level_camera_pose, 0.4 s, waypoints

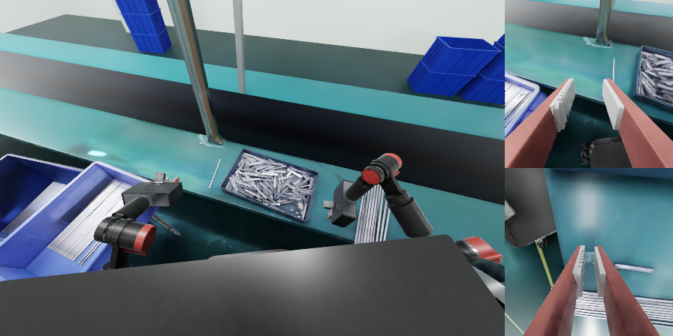R 321 680 249, 0 100 -1, 33 1 94, 10. L -303 552 335, 1 61 79, 100 -1 -1, 30. Base. Head -6 54. Camera 743, 0 81 58, 100 0 0
R580670312500600499533501594010 L424638334501561579600499499030 B500500500 E500500

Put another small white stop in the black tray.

R568657328500600500534500594000
